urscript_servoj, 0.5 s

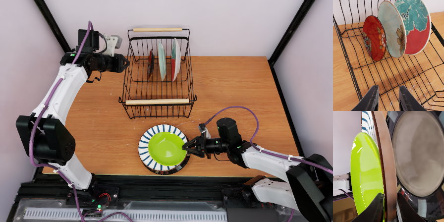R joints 29 71 17 15 -50 60, 171 -61 93, 6 91 -40, -7 -40 -91, 11. L joints -6 99 95 -40 25 0, 463 187 266, 61 -48 -63, -39 -87 29, 20. Camera -121 2 851, 52 2 -85, 2 -100 -1
servoj([0.5105, 1.2404, 0.2931, 0.2656, -0.8684, 1.0527]) # right
rq_move(223) # right
servoj([-0.0961, 1.7254, 1.6516, -0.6929, 0.4349, 0.0026]) # left
rq_move(198) # left

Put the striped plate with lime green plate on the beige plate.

servoj([0.5136, 1.3555, 0.2845, 0.3658, -0.8232, 1.0164]) # right
rq_move(255) # right
